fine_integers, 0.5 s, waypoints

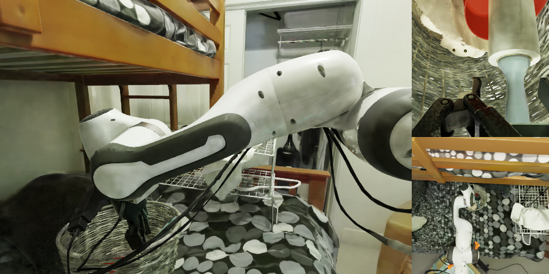R 582 468 211, 8 -24 -97, 94 -30 15, 61. Camera 70 568 596, 86 -46 -22, -47 -88 0
58243,46830,21121,23503,16868,-1180,6085

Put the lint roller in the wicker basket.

53254,42689,33554,25634,17154,5742,5991
